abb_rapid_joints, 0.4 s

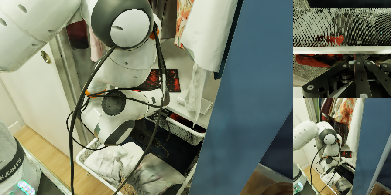R joints -28 56 6 -139 -18 239 -12, 519 -106 -57, 72 3 -69, -4 100 1, 0. Camera -28 -469 653, 56 44 -70, 62 -78 0
MoveAbsJ [-27.8,56.3,5.6,-139.0,-18.5,238.7,-11.7], vmax, fine, tool0;
g_MoveTo 0.0;

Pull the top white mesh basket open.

MoveAbsJ [-27.0,46.8,2.4,-151.5,-16.7,229.3,-12.5], vmax, fine, tool0;
